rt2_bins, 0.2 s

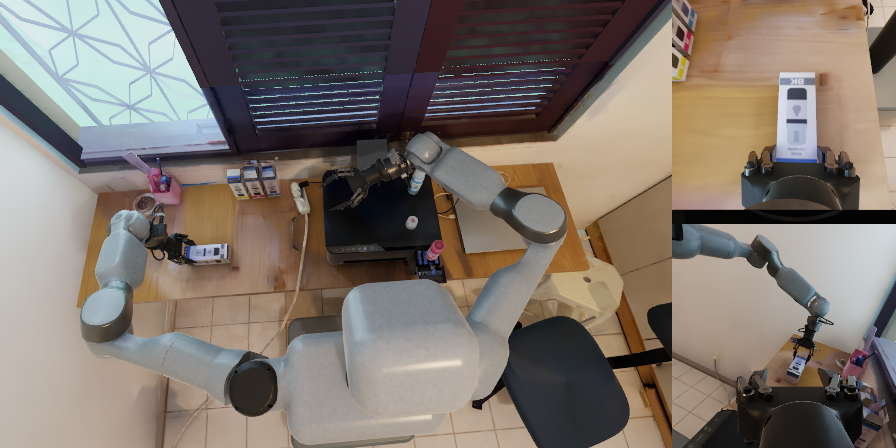R 486 44 335, -25 91 -34, 91 34 24, 75. L 446 526 45, 1 -34 -94, -100 -2 -1, 59. Camera 4 51 1284, 39 -3 -92, -8 -100 0

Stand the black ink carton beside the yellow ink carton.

0 128 128 128 128 128 128 37 128 128 128 128 128 128 101
